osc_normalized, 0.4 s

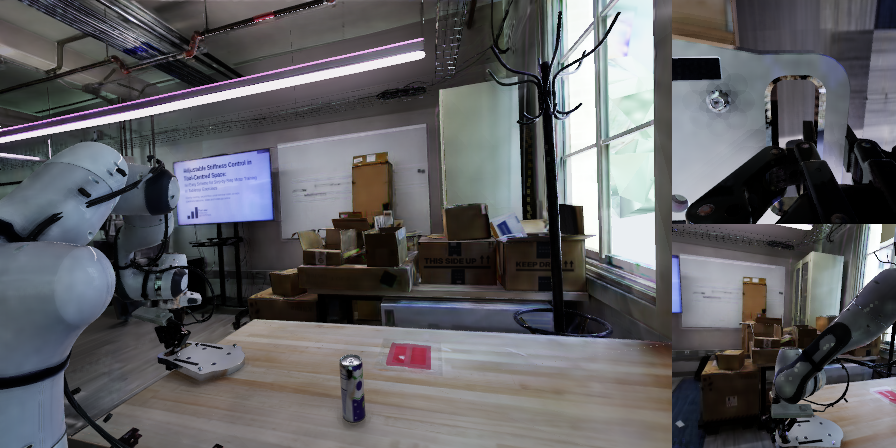R 581 369 25, 0 13 -99, 2 99 13, 20. Camera -212 -494 473, 95 30 -4, 30 -95 -6

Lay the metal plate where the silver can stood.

[0.000, 0.001, -0.003, 0.003, 0.000, 0.000, 1.00]
